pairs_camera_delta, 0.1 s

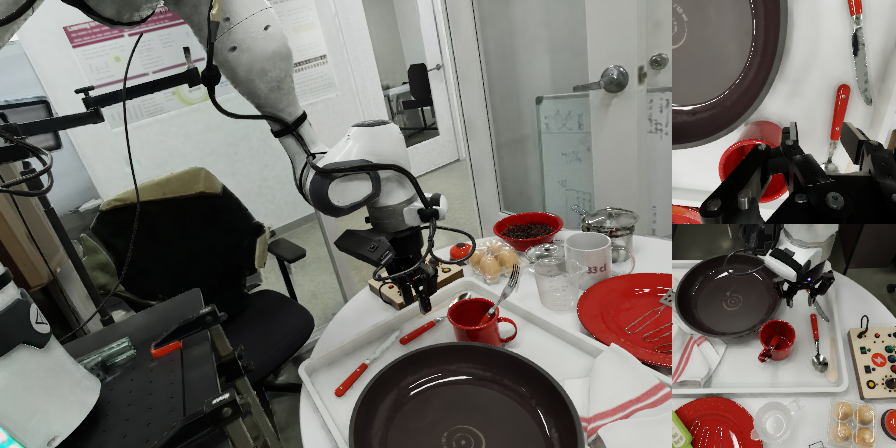R 151 147 747, 27 90 33, -48 -17 86, 46. Camera 551, -27 -90 -35

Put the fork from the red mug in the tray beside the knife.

position x=+24 y=-23 z=-15 rotation rx=+5.0 ry=+6.1 rz=-4.6 grip=-1
